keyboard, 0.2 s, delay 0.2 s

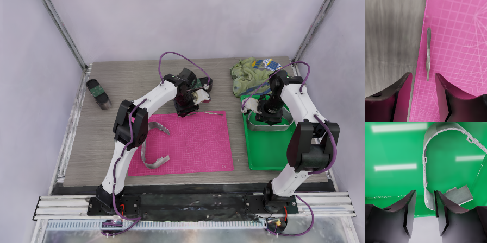R 337 849 486, -13 99 5, 3 -5 100, 30. L -23 924 581, 29 95 13, 21 6 -98, 35. Camera 962, -3 87 49, 100 3 0

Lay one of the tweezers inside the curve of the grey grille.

-
